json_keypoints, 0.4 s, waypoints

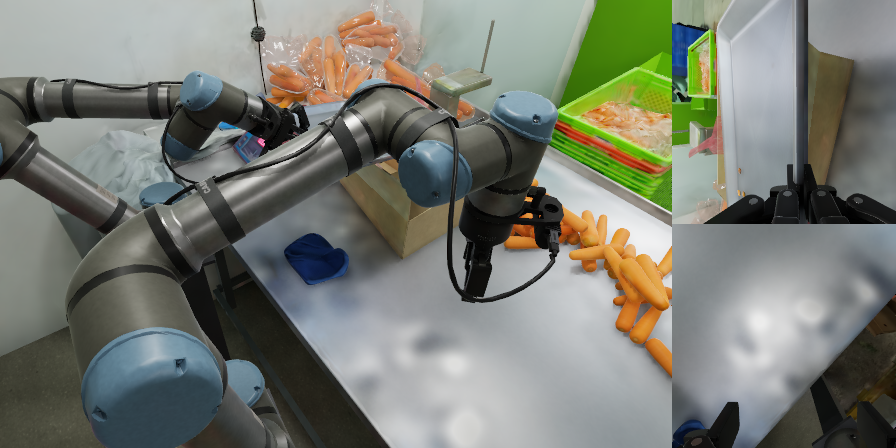R 405 -400 402, 0 0 -100, -64 -77 1, 88. L 353 123 382, 77 5 -63, -62 -17 -77, 7. Camera -12 -742 991, 33 65 -69, 89 -45 0
{"right": {"points": [405.3, -399.5, 521.5, 439.2, -358.5, 401.2, 370.5, -441.3, 401.8]}, "left": {"points": [260.4, 116.7, 458.2, 344.7, 120.6, 371.9, 361.2, 125.0, 392.3]}}

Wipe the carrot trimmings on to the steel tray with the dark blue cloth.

{"right": {"points": [405.3, -399.4, 521.5, 439.2, -358.5, 401.3, 370.6, -441.1, 401.8]}, "left": {"points": [337.7, 152.5, 520.7, 402.5, 138.7, 420.2, 418.0, 144.8, 431.3]}}
